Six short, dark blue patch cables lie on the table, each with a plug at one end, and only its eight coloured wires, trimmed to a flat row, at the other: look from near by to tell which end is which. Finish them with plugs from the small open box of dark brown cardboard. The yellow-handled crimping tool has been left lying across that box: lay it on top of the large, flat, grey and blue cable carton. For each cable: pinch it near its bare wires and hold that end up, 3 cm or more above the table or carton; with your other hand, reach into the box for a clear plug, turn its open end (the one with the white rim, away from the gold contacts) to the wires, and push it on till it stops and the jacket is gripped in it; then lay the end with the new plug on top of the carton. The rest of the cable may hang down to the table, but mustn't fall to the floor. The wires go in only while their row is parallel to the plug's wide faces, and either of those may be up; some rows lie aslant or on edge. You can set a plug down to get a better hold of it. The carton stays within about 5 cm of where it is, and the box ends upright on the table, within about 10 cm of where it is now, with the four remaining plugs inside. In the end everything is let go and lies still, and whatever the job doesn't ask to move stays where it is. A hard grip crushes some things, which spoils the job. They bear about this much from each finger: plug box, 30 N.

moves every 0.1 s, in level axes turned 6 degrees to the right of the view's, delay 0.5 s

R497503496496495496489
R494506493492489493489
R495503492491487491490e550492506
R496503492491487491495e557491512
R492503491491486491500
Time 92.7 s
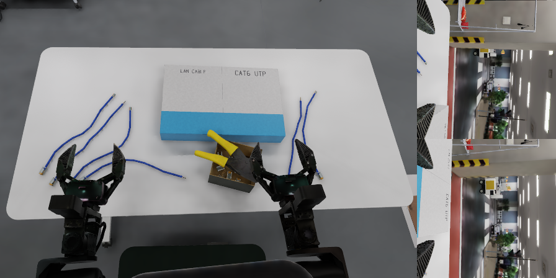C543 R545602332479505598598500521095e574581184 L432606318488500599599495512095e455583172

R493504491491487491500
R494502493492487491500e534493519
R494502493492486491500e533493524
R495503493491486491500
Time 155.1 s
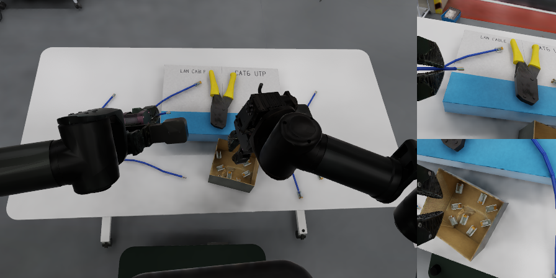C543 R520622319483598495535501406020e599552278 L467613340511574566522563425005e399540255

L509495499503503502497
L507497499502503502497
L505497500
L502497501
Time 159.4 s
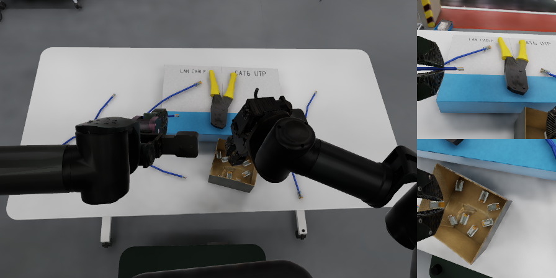C543 R518622320482598494535500406012e596555277 L473611338512571569511568428005e402537259

R474496528497500506490
R474496527498500507490
R474496526498500507490
R477496525497500506490
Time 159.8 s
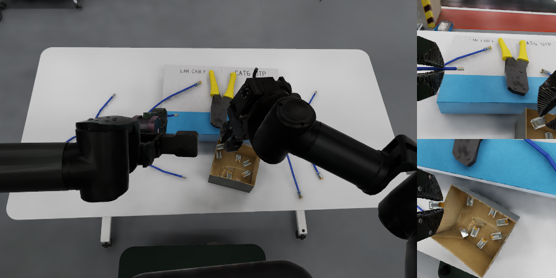C543 R511619327476597490536500407012e590553281 L473611338512571569511568428005e402536260

R480496522497499504490e468501505
R484496517498500503490e472502503
R489498508499501503490
R490498502 Le500494503
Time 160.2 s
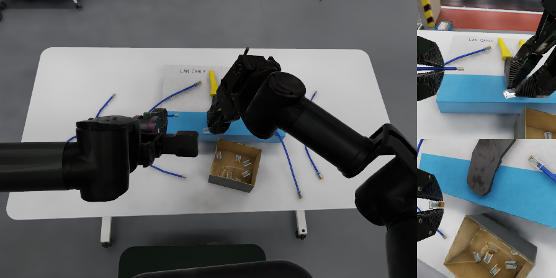C543 R501619338467594486538500407012e580553285 L473611338512571569511568428005e402536260

R489497501499500501490 Le500493503
R488496500
R491496500500499501490
R491497499
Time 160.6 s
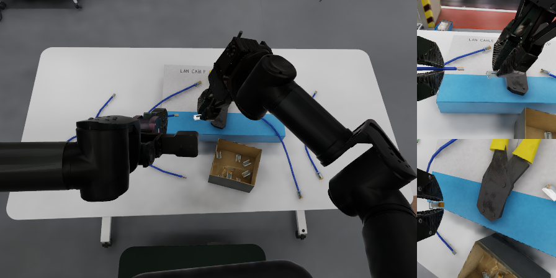C543 R494618344463591484538499408012e570552287 L473611338512571569511568428005e402535260

R492497499500500501490
R492497500
R492497500499500501490
R494497500
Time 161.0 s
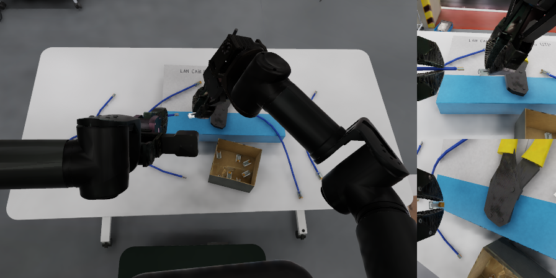C543 R490617344462591483538499408012e567552287 L473611338512571569511568428005e402534260

R497498500
R499498500
R499498500
hold
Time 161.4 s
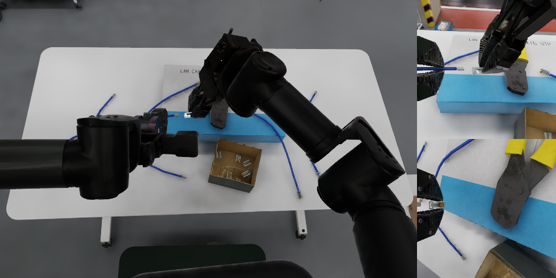C543 R487616344461591483538499408012e565552288 L473611338512571569511568428005e402534261

hold
hold
hold
R498498499497499499490
R496496498494498498490
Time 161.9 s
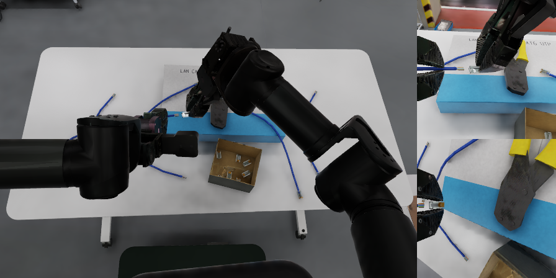C543 R487616344461590482538498408012e563551288 L473611338512571569511568428005e402534261

R495497499497499499490
R495499499
R497500499
R498501499
R498500499
R497500499
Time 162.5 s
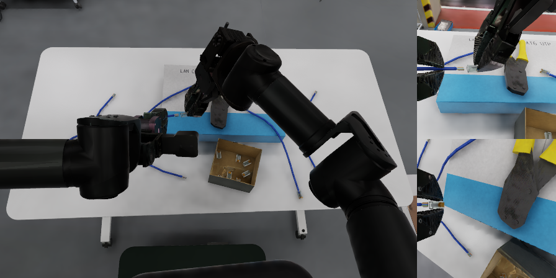C543 R485614343463590477540493409012e560549289 L473611338512571569511568428005e402534261

R495500498
R495499498
R495499498502501500490
R494499498504501501490
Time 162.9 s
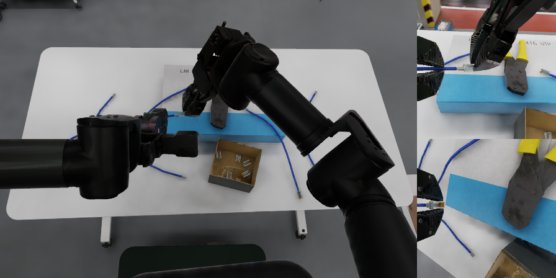C543 R484614343462590477540493408012e559549289 L473611338512571569511568428005e402534261

R494499497505500503490
R495499498505500504490
R496499498499497502490
R494499498493494500490
